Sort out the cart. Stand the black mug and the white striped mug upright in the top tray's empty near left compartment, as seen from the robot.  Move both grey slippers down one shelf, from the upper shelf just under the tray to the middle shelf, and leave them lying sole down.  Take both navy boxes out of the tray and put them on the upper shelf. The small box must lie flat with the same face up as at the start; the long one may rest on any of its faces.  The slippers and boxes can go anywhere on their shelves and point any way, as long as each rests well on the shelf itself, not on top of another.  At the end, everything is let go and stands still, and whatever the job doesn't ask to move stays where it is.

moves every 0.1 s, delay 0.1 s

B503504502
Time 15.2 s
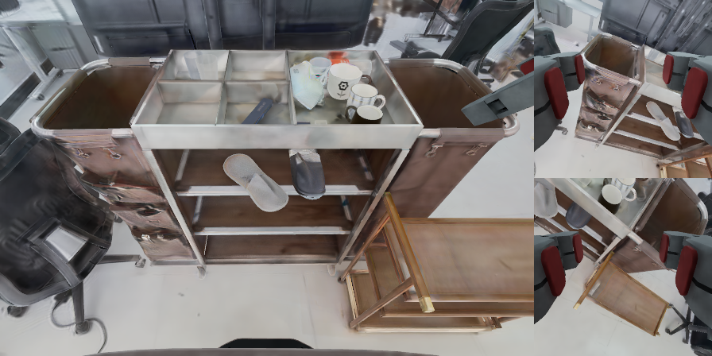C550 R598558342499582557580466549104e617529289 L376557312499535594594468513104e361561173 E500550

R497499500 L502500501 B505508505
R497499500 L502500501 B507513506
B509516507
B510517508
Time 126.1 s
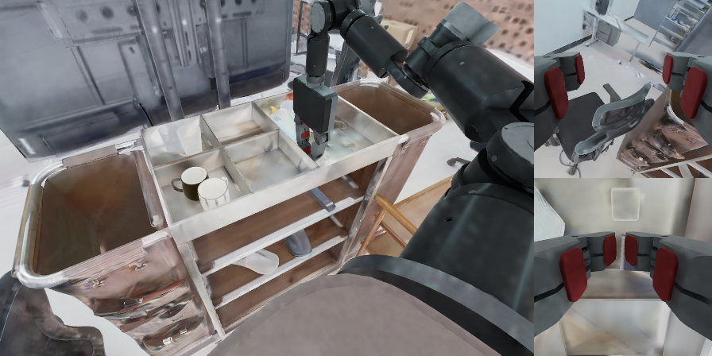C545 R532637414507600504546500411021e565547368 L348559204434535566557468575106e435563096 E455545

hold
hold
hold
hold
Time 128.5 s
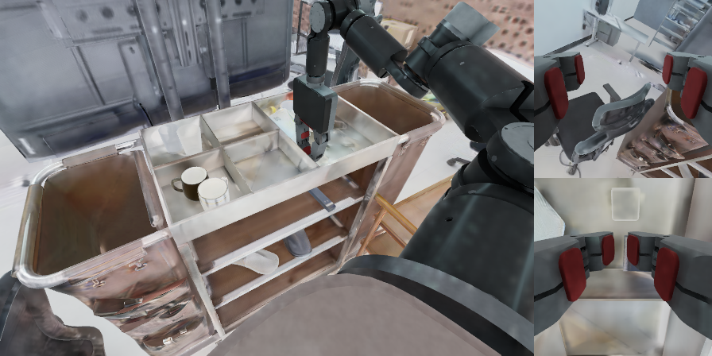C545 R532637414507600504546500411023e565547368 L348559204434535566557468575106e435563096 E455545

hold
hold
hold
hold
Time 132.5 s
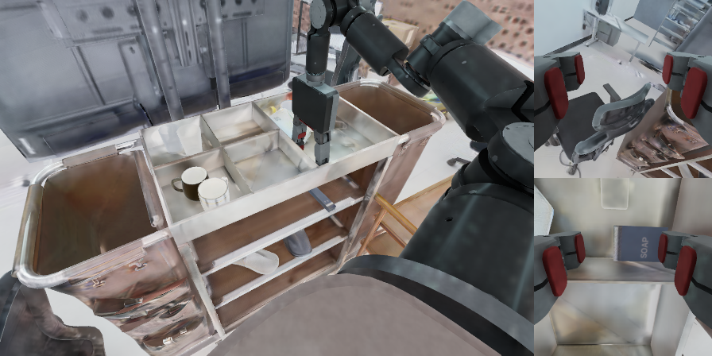C545 R531635408506600500549497413104e566546367 L348559204434535566557468575106e435563096 E455545

hold
hold
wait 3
R500499500501500501460
R500499500502500501460
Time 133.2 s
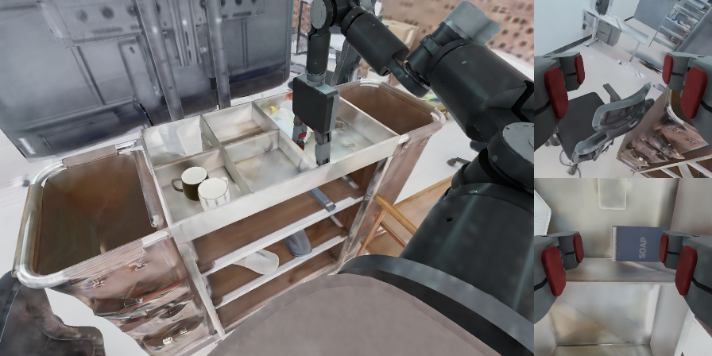C545 R531635408506600500549497413086e566546367 L348559204434535566557468575106e435563096 E455545

R501500499502500501496
R501500498
R502500498
R501500498502500501500
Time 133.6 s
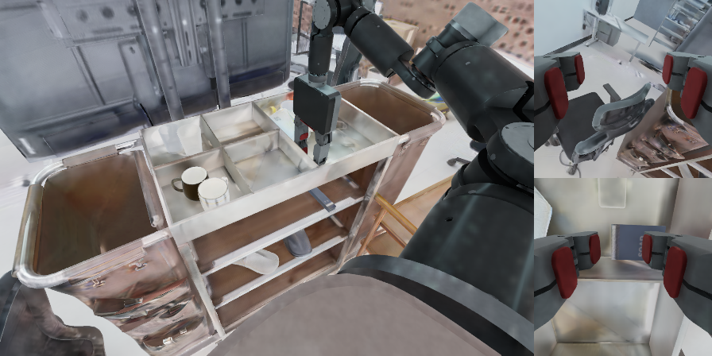C545 R531635408505600502549499413059e569547367 L348559204434535566557468575106e435563096 E455545

R501501497
R502501497
R501501498
hold
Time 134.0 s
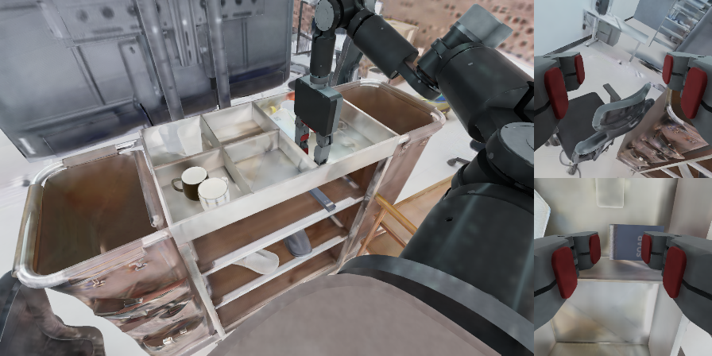C545 R531635407504600503549500413061e571547367 L348559204434535566557468575106e435563096 E455545

R500501499
R501502499
R501502499
hold
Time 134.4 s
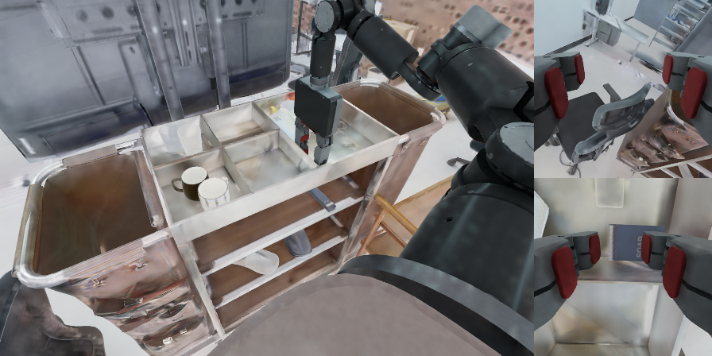C545 R531636407504600503549500413060e572548367 L348559204434535566557468575106e435563096 E455545

R500501499
R500502499
R500502499
R500501499
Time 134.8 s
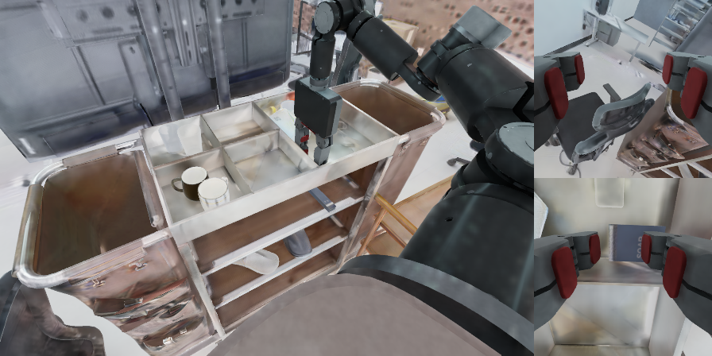C545 R531637407504600503549500413060e572548367 L348559204434535566557468575106e435563096 E455545

R500501499
R500500500
hold
hold
R500499499
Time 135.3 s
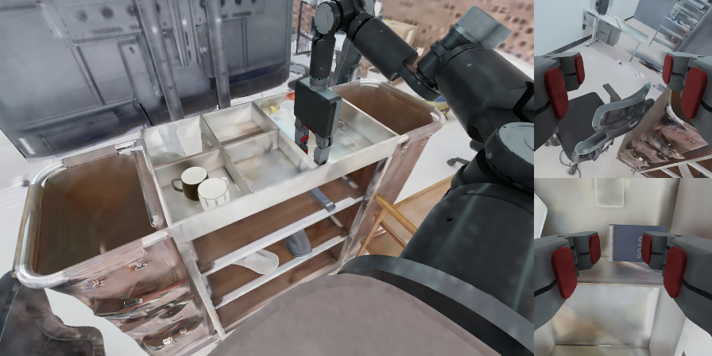C545 R531637407504600503548500412060e571548367 L348559204434535566557468575106e435563096 E455545

R500498499
R500498499
R500500502
R499501504
R499500506
R498500509
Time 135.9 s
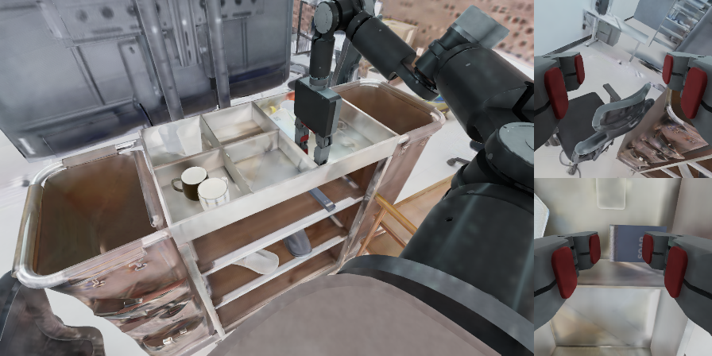C545 R531637409504600502548500413060e570548368 L348559204434535566557468575106e435563096 E455545

R498500507
R498499506
R498499507
R498500506
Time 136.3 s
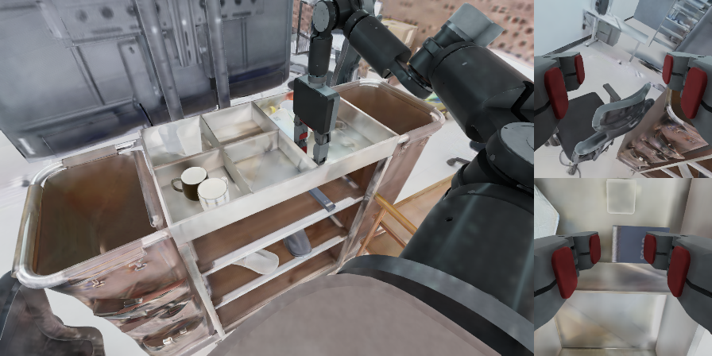C545 R531637412505600502548500413060e567547368 L348559204434535566557468575106e435563096 E455545

R499497503
R499494501
R499492500
R499492500
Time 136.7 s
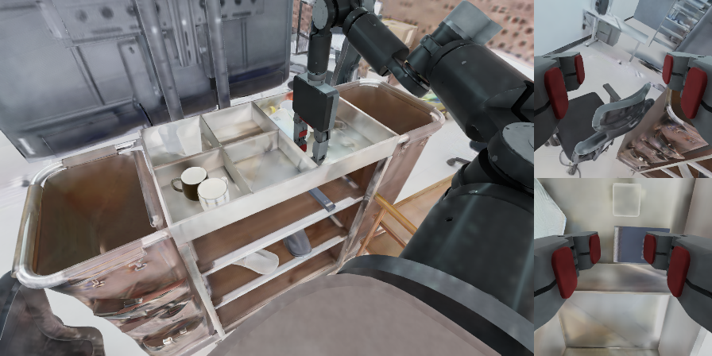C545 R530635413505600503548500412060e565546367 L348559204434535566557468575106e435563096 E455545

R500495499500500500519
R501498498500500500518
R501499498
R501499498
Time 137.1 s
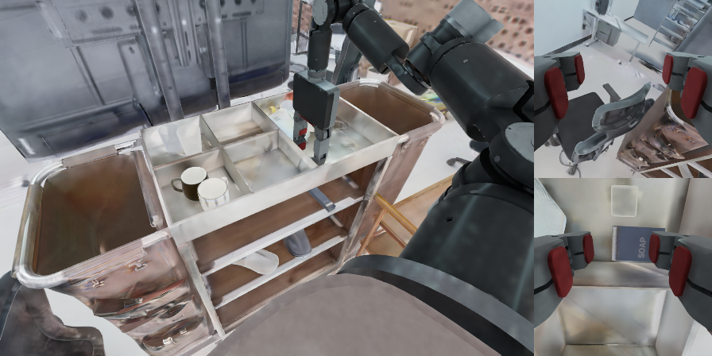C545 R530634412505600502549499413076e565545367 L348559204434535566557468575106e435563096 E455545

R501499498
R501499498501500501520
R501499498501500500521
R501500499501500500506
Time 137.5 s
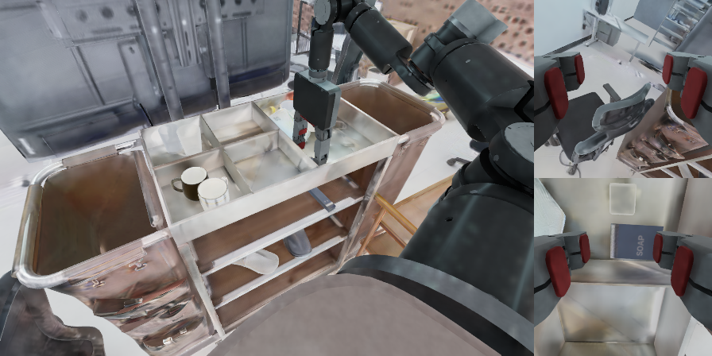C545 R531634411505600503549500413096e567545367 L348559204434535566557468575106e435563096 E455545

R500500498
R501499498
R501499498
R501500498
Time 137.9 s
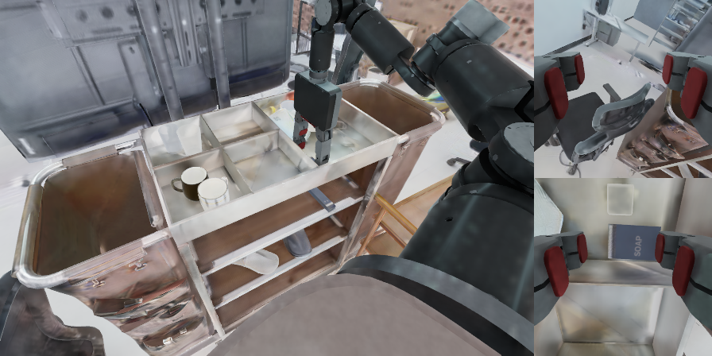C545 R531634411505600503549500413096e568546367 L348559204434535566557468575106e435563096 E455545

R501500498
R502500497
R502499498
R501499498
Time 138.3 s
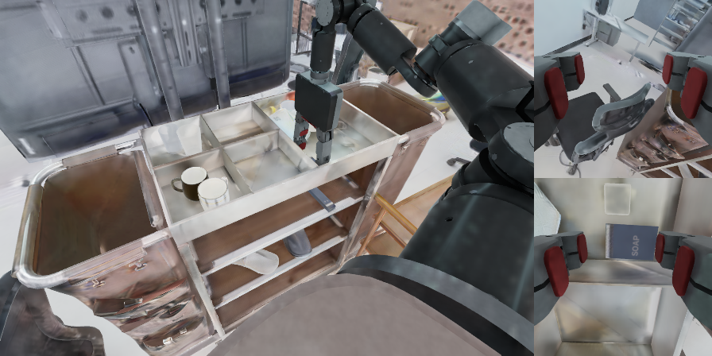C545 R532634410505600503549500413096e569546367 L348559204434535566557468575106e435563096 E455545

hold
hold
hold
hold
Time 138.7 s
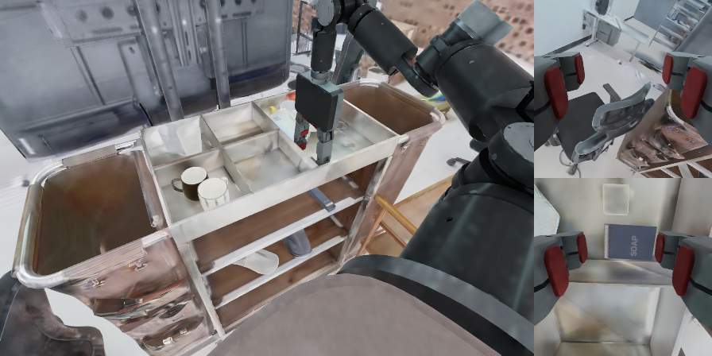C545 R532633410504600503549501413096e570546367 L348559204434535566557468575106e435563096 E455545

hold
hold
hold
hold
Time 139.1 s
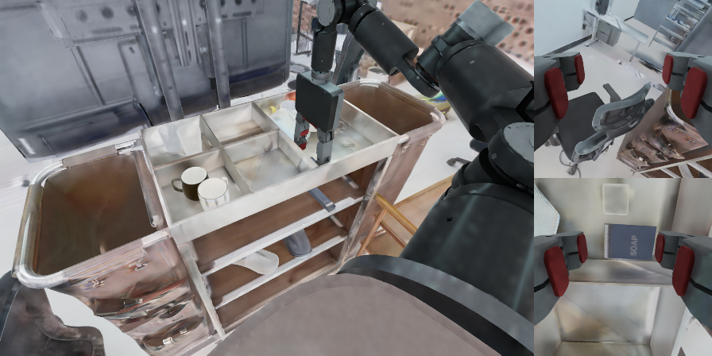C545 R532633409504600503549501413096e570546367 L348559204434535566557468575106e435563096 E455545

R501501500500500499512
R501501500501500497512
R501501499501501497500
R500502499501500498500
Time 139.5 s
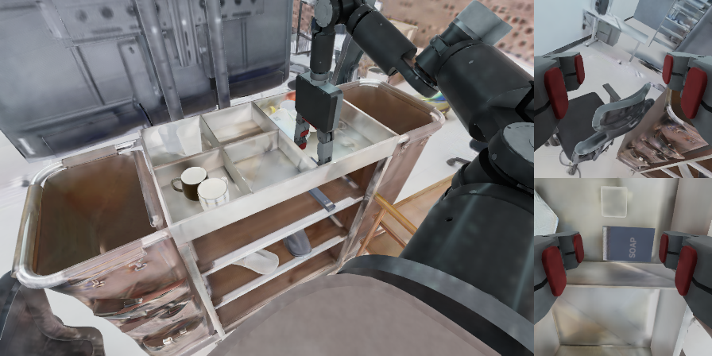C545 R532634409507600504548500412106e570546367 L348559204434535566557468575106e435563096 E455545

R501502500501500498500
R501502500
R500502499501500498500
R501501499
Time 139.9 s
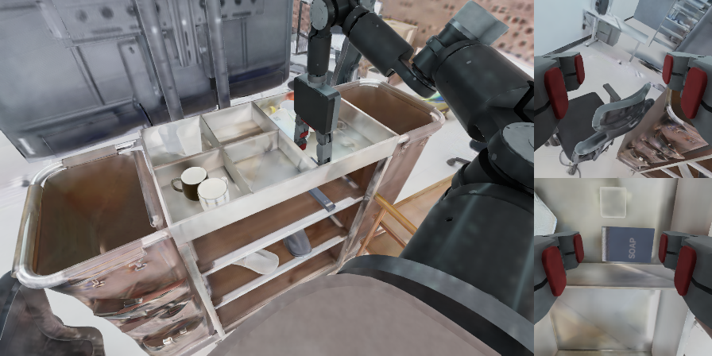C545 R533635409509599505548500412105e569546367 L348559204434535566557468575106e435563096 E455545

R500502500
R500503500
R500502500
R501502500
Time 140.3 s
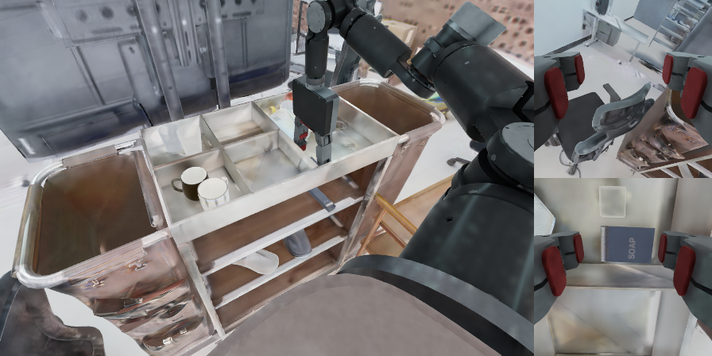C545 R533635409510599506548500412106e568547367 L348559204434535566557468575106e435563096 E455545

R500502500
R500503500
R500500500
R500500500
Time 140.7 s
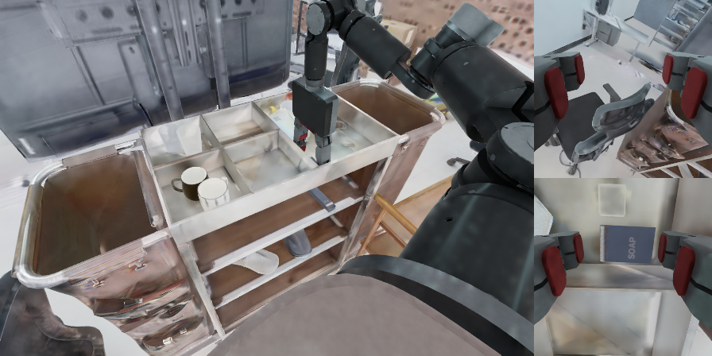C545 R532636409510599506548500412105e568547368 L348559204434535566557468575106e435563096 E455545

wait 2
R500501501
R499501502
R499501502
hold
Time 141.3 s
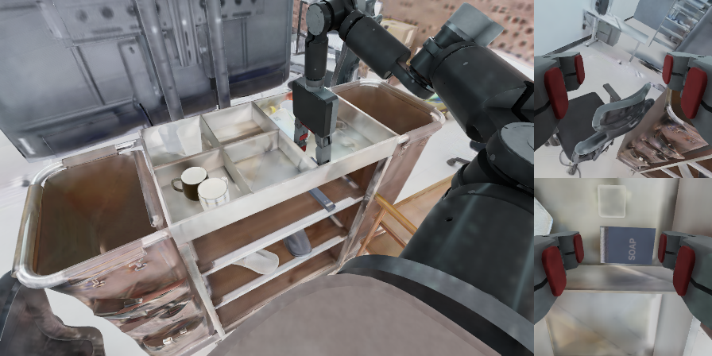C545 R533637409510599506548500412106e568547368 L348559204434535566557468575106e435563096 E455545

R500502500
R500503501
R500503501
R500502500
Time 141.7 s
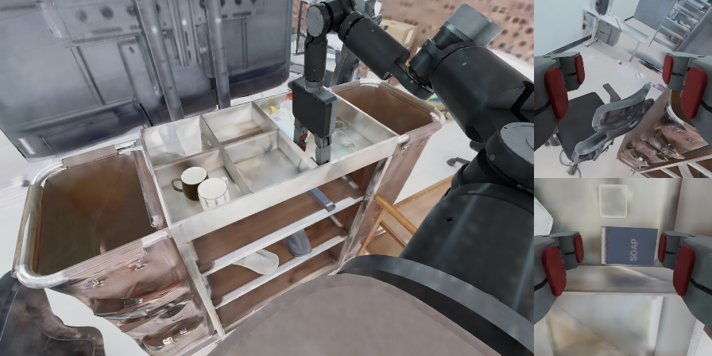C545 R533638410511599506548500412106e568547368 L348559204434535566557468575106e435563096 E455545

R500502500
hold
R500502500
R500502500
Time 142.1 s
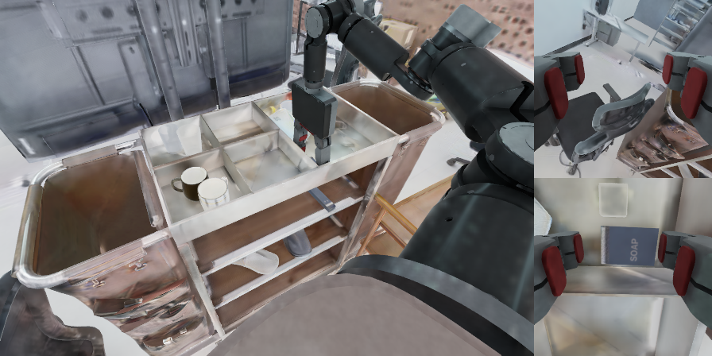C545 R532638409510599506548500412106e568548368 L348559204434535566557468575106e435563096 E455545

R500503501
R500503501
R500502500
hold
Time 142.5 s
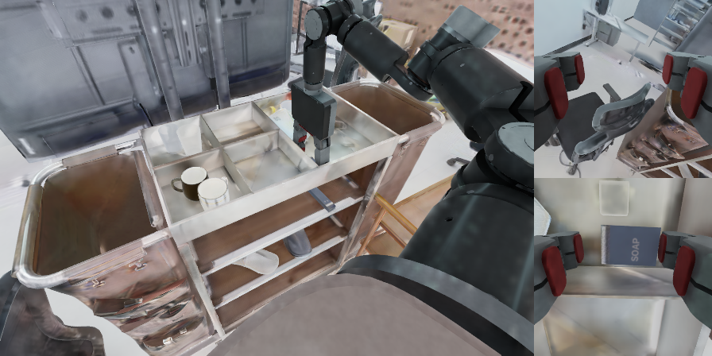C545 R532639410510599506548500412106e568548368 L348559204434535566557468575106e435563096 E455545

R500502500
R500503500
R500502500
R500502500
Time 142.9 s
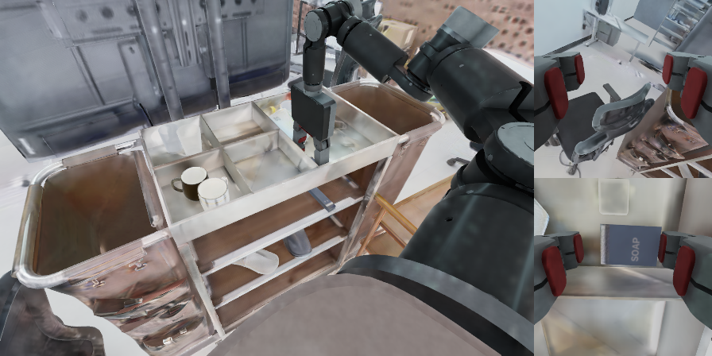C545 R532640409510599506548500412106e568549368 L348559204434535566557468575106e435563096 E455545

R501502500
R501502500
R500503501
R500503501
